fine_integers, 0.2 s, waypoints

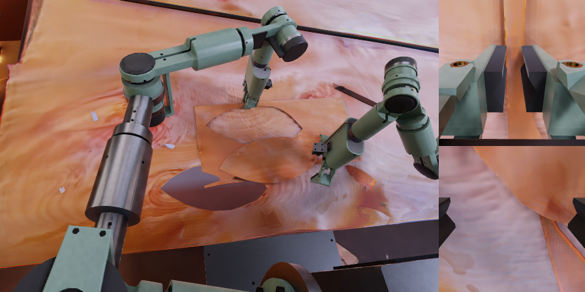R 304 -61 19, 0 13 -99, 95 -32 -4, 75. L 544 100 20, 6 1 -100, -100 1 -6, 11. Camera 38 296 755, 43 -11 -89, -11 -99 6
30397,-6096,1860,-24723,-17632,-1169,7540,54398,10049,1954,-21710,21990,-563,1094

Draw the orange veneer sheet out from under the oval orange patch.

26387,-1512,1771,-22821,-21136,-912,7540,54387,10034,1979,-21710,22018,-537,805
